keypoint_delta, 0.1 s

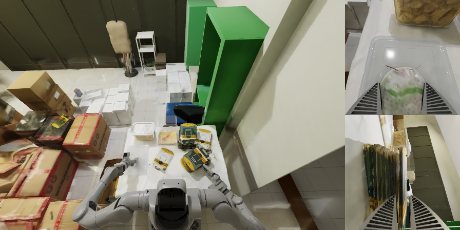R 257 1302 443, -56 4 83, 4 -100 8, 24. L -410 1350 539, 4 83 56, 100 -7 2, 83. Camera 1388, -2 78 63, 100 2 0

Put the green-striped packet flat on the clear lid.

R500500500500496500499505499 L500500500493501500506499500
